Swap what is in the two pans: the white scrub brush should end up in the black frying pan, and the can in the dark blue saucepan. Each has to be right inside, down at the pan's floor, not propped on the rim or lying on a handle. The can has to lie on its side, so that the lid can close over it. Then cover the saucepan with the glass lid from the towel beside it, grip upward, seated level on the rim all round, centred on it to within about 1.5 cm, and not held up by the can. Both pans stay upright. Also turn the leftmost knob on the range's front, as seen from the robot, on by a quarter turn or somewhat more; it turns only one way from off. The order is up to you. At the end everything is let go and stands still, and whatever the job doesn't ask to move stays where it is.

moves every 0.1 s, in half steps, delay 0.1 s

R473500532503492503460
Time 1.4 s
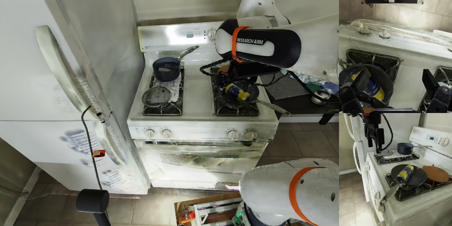C546 R552621389496600501599503512084e569540270

R443502565506484505460
R411502603510474509460
R388502628510468512460
R379502644509464514460
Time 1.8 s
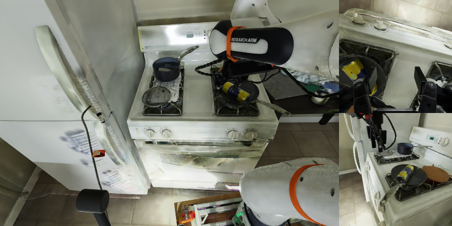C546 R545621396494600506598505519056e569539276

R377504653509462514460
R375502657511462515460
R377502658512462514467
R375500657512462514477
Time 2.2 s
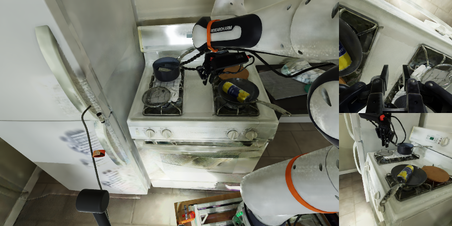C546 R528622415486599510593509537018e566536294

R375500657512462514486
R374500659512462514500
R373500660513462515500
R373500660513462515500
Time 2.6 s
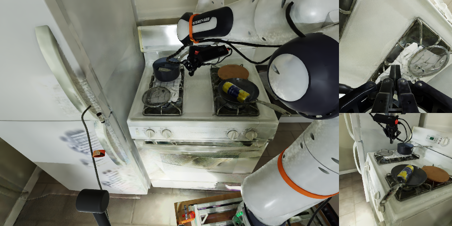C546 R511623435478597514584511553000e560538313

R371500662513462515500
R373500660513462515500
R374498659513464515500
R383500645512466514500
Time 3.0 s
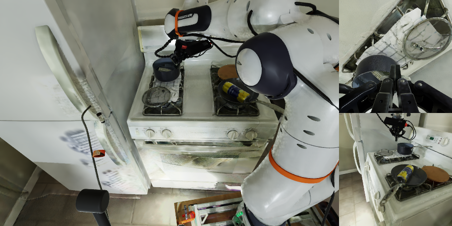C546 R494624455470594516573512567000e553546332

R394498634510468512500
R410496613508472512500
R422494597506474511500
R440492575505480510500
